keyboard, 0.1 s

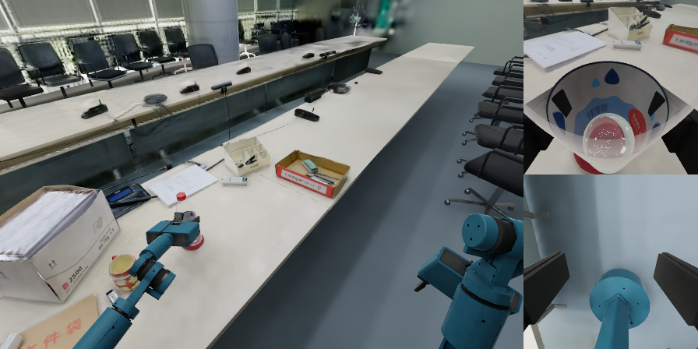R 425 593 320, 0 97 24, 71 17 -68, 72. L -267 668 654, 14 38 91, 99 -8 -12, 63. Base. Camera 797, 0 58 82, 100 0 0

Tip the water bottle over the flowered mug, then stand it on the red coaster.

L> d1 r1 w1 x5
